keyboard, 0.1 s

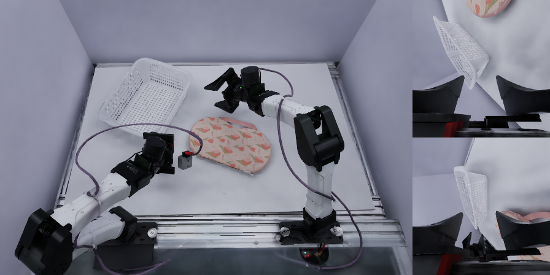R 26 820 650, -65 49 58, 45 87 -22, 87. L -178 839 441, 16 64 75, -1 76 -65, 86. Camera 954, 0 87 49, 100 0 0

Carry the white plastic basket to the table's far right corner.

R> a7 f5 w7 l1 L> d12 f2 w10 i2 q4 l1
